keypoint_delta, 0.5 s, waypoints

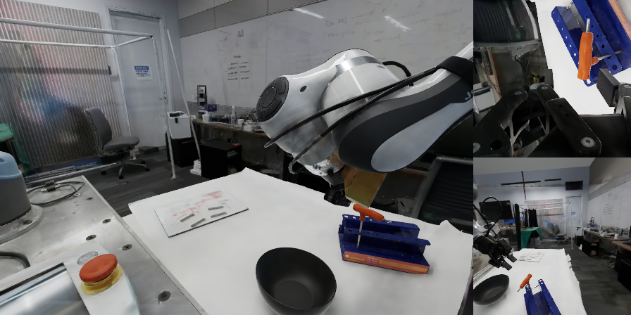R 277 243 473, 67 62 40, -53 78 -33, 50. Camera 472, -1 32 95, 100 2 0

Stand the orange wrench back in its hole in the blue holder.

R501502499501499499501499499
